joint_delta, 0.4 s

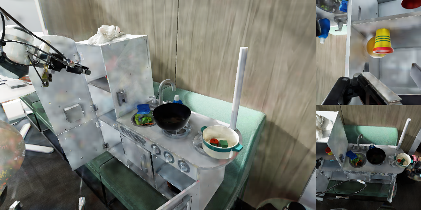R joints 47 21 -33 -108 -66 118 118, 682 -1 666, 42 -82 -40, 89 45 2, 68. Camera -162 -318 880, 90 -2 -43, -3 -100 0

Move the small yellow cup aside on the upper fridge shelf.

R423594501579540536494499
